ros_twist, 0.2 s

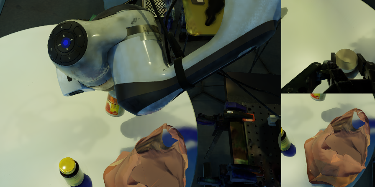R 558 -35 183, -14 -41 -90, -91 41 -4, 40. Camera 473 395 815, 4 -54 -84, -100 -7 0

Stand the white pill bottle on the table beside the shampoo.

twist: {linear: {x: 0.131, y: -0.030, z: -0.063}, angular: {x: -0.46, y: 0.20, z: 0.43}}
gripper: {position: 0.001}
